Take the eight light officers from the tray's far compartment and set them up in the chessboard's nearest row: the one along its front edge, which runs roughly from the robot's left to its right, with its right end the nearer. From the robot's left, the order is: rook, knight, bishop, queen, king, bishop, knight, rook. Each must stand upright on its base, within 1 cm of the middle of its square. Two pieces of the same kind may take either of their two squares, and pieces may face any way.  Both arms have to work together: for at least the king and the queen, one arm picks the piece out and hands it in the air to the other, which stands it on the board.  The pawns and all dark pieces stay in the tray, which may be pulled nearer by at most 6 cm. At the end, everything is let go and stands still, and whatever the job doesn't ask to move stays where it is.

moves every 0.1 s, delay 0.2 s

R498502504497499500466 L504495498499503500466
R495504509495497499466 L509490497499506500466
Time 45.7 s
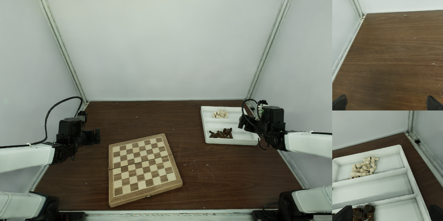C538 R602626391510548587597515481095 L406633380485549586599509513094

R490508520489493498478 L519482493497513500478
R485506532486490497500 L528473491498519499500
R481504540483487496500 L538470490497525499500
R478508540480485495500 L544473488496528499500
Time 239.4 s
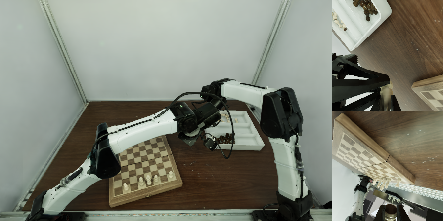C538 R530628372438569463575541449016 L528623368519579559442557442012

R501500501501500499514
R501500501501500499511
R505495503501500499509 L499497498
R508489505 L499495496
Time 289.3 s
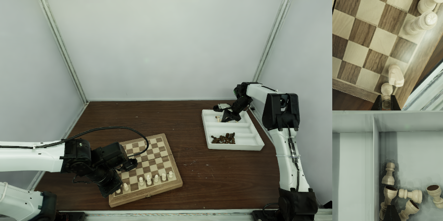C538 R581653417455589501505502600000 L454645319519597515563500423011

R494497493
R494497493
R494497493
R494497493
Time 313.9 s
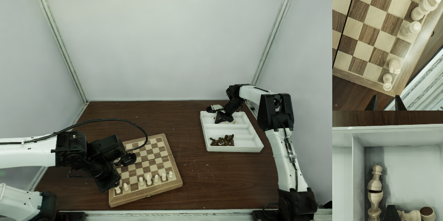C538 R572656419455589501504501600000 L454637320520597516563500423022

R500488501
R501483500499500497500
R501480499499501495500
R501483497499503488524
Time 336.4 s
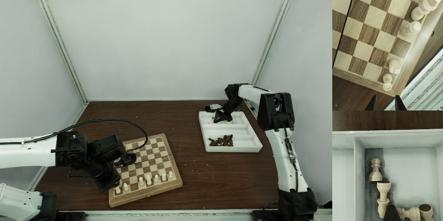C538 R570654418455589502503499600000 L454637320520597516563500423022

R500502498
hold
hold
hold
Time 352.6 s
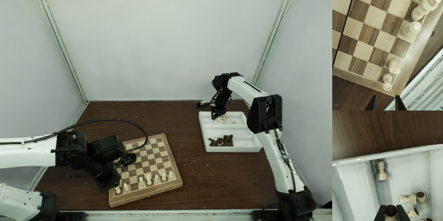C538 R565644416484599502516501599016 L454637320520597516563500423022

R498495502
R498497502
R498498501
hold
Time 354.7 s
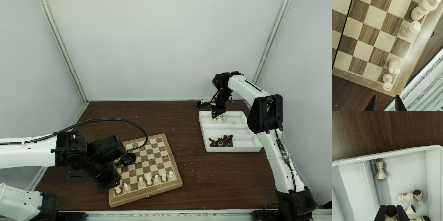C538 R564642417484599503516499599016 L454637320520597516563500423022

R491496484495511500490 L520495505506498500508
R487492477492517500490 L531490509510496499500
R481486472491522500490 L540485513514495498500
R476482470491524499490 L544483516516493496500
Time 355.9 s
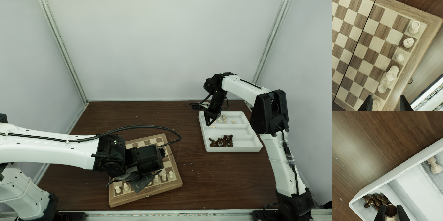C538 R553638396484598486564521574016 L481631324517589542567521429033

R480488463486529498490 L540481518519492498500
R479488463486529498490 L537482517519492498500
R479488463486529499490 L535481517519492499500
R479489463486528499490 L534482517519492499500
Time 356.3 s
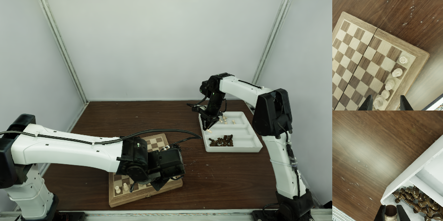C538 R547636385481596479581528552016 L496628328517582555570529435033

R479489464486528499490 L534481516519493500500
R478489466487529499490 L533482516519493500500
R477490467487529499490 L533481515519493501500
R476490468487529499490 L533481515519493501500
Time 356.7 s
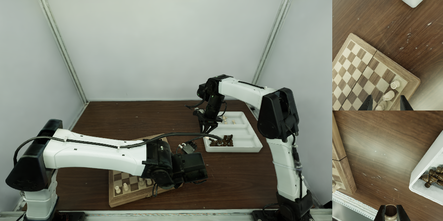C538 R542633374476593471591532526016 L509625331516573567574536443033

R476490471488528500490 L530482514519493501500
R478492474489525500490 L524484513518493502500
R481494480491521500490 L516485511516494502500
R484495485493518500490 L511487512514495502500
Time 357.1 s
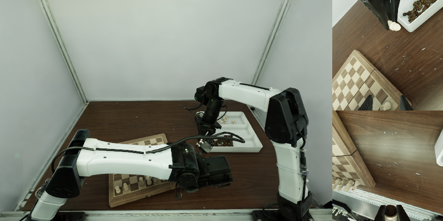C538 R537630363470589466595531498016 L522622334514563577577542452033

R486496489494514500490 L507489512512495503500
R489497490495512500490 L506490512511496502500
R490497492496509500490 L505492512510496502500
R492498494497506500490 L499495510508497503500
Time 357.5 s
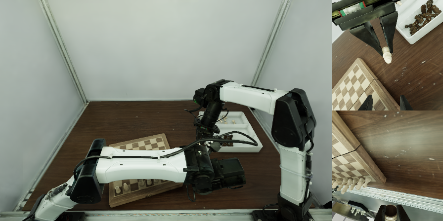C538 R533629358465587465593529480016 L529620337512556582578546458033

R493498497499504501490 L498495510507497502500
R495500498 L497496511506498502500
R496500498499502501490 L498497513506498501500
R496499498 L499498514506498501500
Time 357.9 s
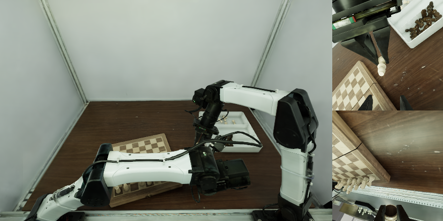C538 R532628356463586465592528473016 L530620338511553584578548460033

R496499499 L498498514506498501500
R496500499 L497498514505498502500
R497500500 L496499512505498502500
L496497510505498502500
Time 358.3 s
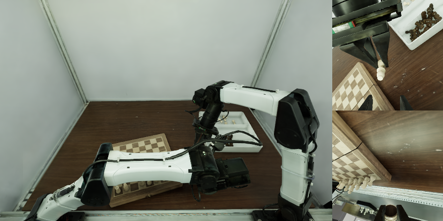C538 R531628355462586465592528472016 L531620339511553584578548460033

L497497509505498501500
L496497509505498502500
L497498508504498502500
L497498506503498501500
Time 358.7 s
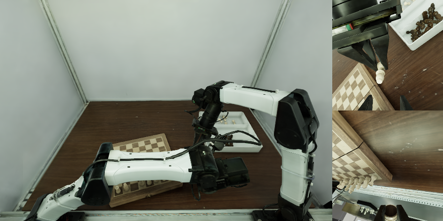C538 R531628355462586465591529472016 L531620340510552585578549461033

L498500504
hold
hold
L500502499
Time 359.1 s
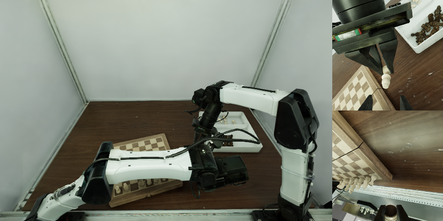C538 R531628355462586465591529472016 L530619342509549587578550464033

L500502499
hold
hold
hold
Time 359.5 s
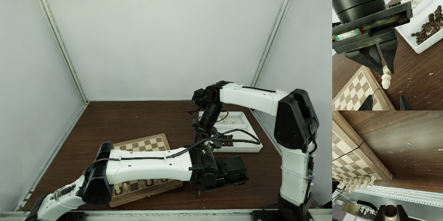C538 R531628355462586465591529472016 L530620342508549587578551464033

hold
L500501500500501500500
L499501501500502499500
L499503504499503499500
L499497507499504496500
L503482511500503491500
L506475513499502488500
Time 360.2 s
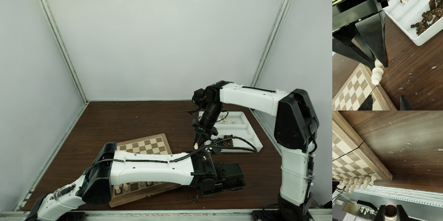C538 R531628355462586465591529472016 L529628342506550587574556463033

L509473510499502488500
L508480507499502491500
L506486505498502493500
L505486504498502494500
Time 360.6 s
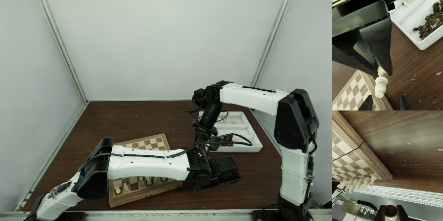C538 R531628355462586465591529472016 L529627346508548587576554463033

L504487506498502494500
L504489507498502494500
L504489506498502494500
L505486504498502494500
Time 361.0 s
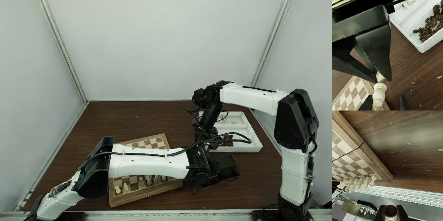C538 R531628355462586465591529472016 L529628348508548587576554463033

L505484502498502493500
L504483500498502494500
L504484499498502494500
L503483499498502494500
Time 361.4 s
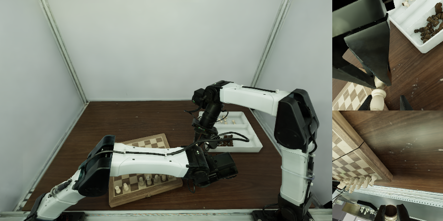C538 R531628355462586465591529472016 L529629349508548587576554463033

L503483499498502494500
L503483499498501494500
L502485500499501495500
L502491500499500497500
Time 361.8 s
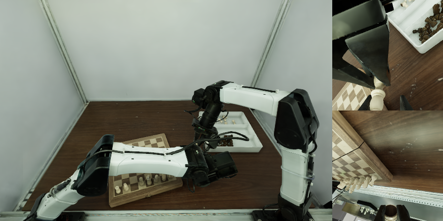C538 R531628355462586465591529472016 L530628349510549587576552462033

L502498500
L501502500
L501502500
L500502500
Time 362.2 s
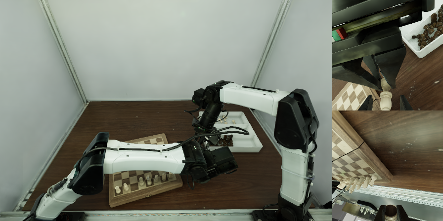C538 R531628355462586465591529472016 L530624349513549586578549461033

L500503500
L499505500
L499505500
L500505500
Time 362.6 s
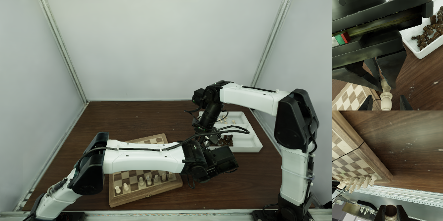C538 R531628355462586465591529472016 L530623349513549586578548461033

L500505500
L500505500
L500507500
L500507500
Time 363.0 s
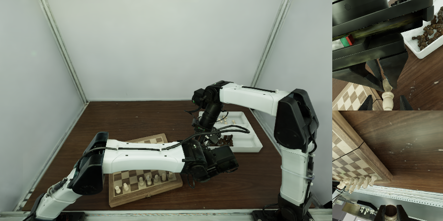C538 R531628355462586465591529472016 L530623349513550586578548460033

L500506500
L500504500
hold
hold
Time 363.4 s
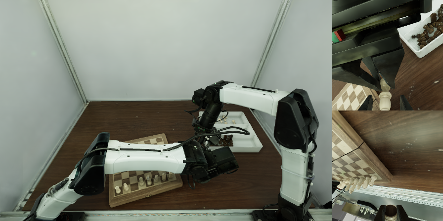C538 R531628355462586465591529472016 L530624349512550586578549461033

hold
L499499500501500500474
L499499500501500500474
L499499500501500500484
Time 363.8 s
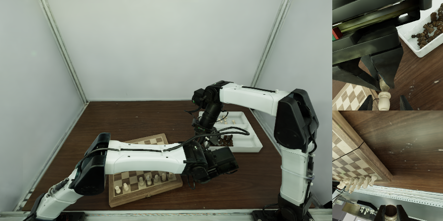C538 R531628355462586465591529472016 L530625349512550586578549461028

hold
hold
hold
hold
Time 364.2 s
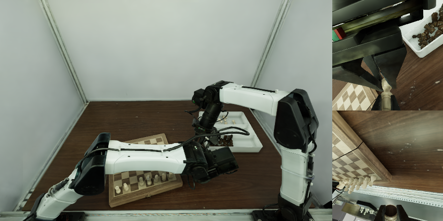C538 R531629355463586465592528472016 L530625349512549586578549461011

R499498499
R499498499
R499497499 L500498499
R499497499500500501514 L500498499
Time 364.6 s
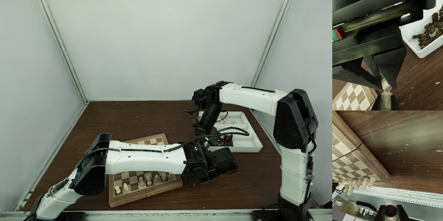C538 R531629356463586465592528472016 L530625350512549587578549462011

R500497499500500501511 L500498499
R502491501500500501509 L500497496
R506487504 L500494493
R511478508505498499500 L494485487497502501490
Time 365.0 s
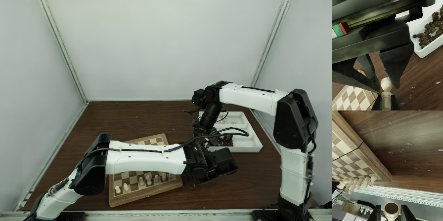C538 R530629355462585464591529472026 L530625350511549587578550462011

R515472510509497497500 L489477483495503501490
R521474512515494495500 L478472478490505502504
R526477512521491493500 L468467476485507503500
R529482512525489492500 L458476477481509505500
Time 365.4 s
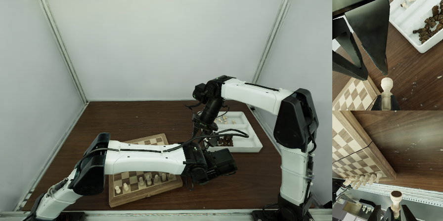C538 R530623358460586468591533473026 L528625348511552585575551459011

R529485514528489492500 L455487479478510507500
R525492512522491492500 L467499484483509507500
R524499513522491491500 L468507486482510508500
R523502517524491491500 L466511487481510509500
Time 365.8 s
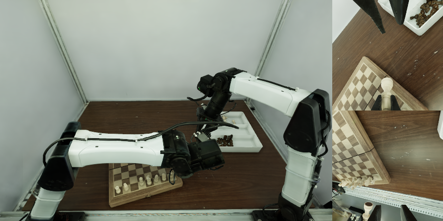C538 R535616361464592482593534486026 L516617341515565574570546445011

R520504515521492492500 L470510489484509508500
R520498517524492492500 L469502488483509507500
R520495520526491493500 L467500486481510506500
R518498518523492493500 L471503488484509507500
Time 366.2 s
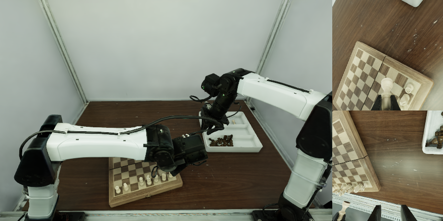C538 R540616363469595495595531497026 L506620337514578562562542433011

R519497519524492493500 L466504486482510508500
R519496522526491493500 L465505484481511508500
R517498520523493493500 L469506485483510508500
R518496521525492493500 L465504485482510508500
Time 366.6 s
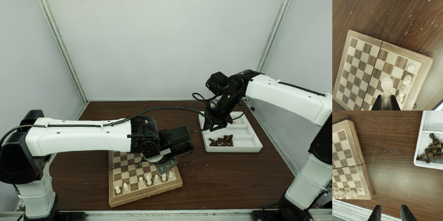C538 R543614365471595509595528509026 L497621334514587548555534423011

R518494524528492493500 L464504483480511508500
R517497521524493493500 L468505484483510508500
R517496523526493493500 L464506483481511508500
R517497526528492493500 L463507481480512508500
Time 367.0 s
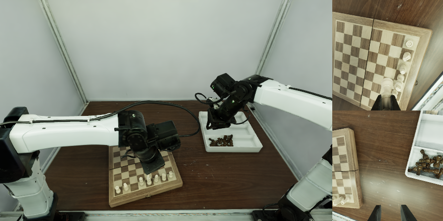C538 R547614368472593523595523521026 L487622331510594532546524415011

R516500523524494493500 L467508483483510508500
R517499524525495493500 L468511483483510507500
R515495526525495494500 L472514483483510506500
R515498523523496494500 L474516484484509506500
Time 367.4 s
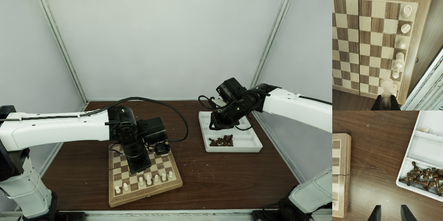C538 R550615370472589537593516532026 L477624328506598517538514409011

R514495521520497494500 L481516488488507504500
R511493520518498495500 L489515490491505502500
R509494517515499496500 L494515492493504501500
R510496515513500496500 L498512496495503499500
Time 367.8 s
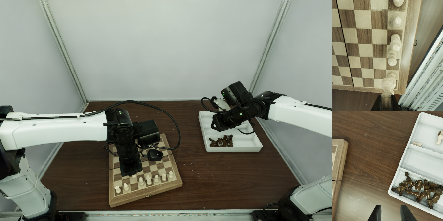C538 R552616373471583547592509539026 L469630325500600505532505405011

R510496513511501496500 L501508498496502498500
R509496512509502496500 L502507499497501498500
R509496510508502496500 L503506499497501498500
R509497509507503496500 L503507499497501498500
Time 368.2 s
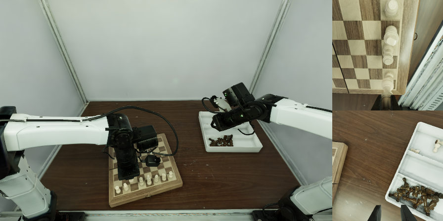C538 R552616374470581551590507542026 L467634324498600502530502404011

R509497509507503496500 L503508499497501499500
R509497509507503496500 L503507499
R508497507506503497500 L503505499
R506497506505502498500 L502505499
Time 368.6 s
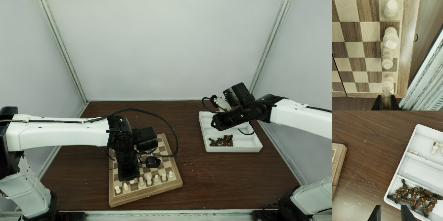C538 R553615375471580553591505542026 L467636324499600502529502404011

R504498504503501499500 L501504498
R502500502 L501504498
L501503498
R499502499 L501502498
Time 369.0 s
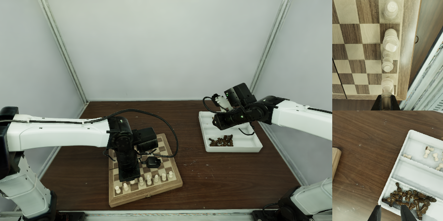C538 R555614377474577558592501540026 L467637324499600502529502404011

R499501498 L501502498
R499501498 L501502499
R499501498 L500502499
R499501499
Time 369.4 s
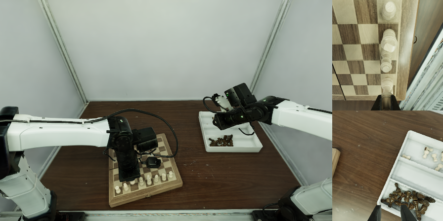C538 R555615377474577558592500540026 L468637324500600500529500404011

R499501499
hold
R499501498
R499501499
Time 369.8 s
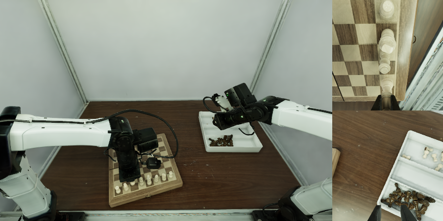C538 R555615377474577558592500540026 L468637323500600499529499404011

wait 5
L501499501
L501499501
L501499501
L501499501
hold
hold
hold
hold
L500502500
L500504500501500500500
L500509500502500500500
L499513499
L498513499
L497516498
L497516498
L497517498
L497515497
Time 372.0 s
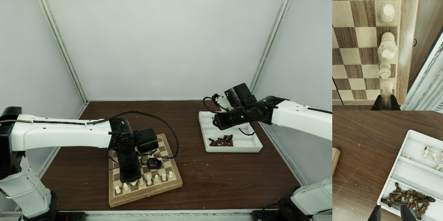C538 R555615377474577558592500540026 L468639324501600500529499404011

L497514498
L497514498
L497514497
L497513497
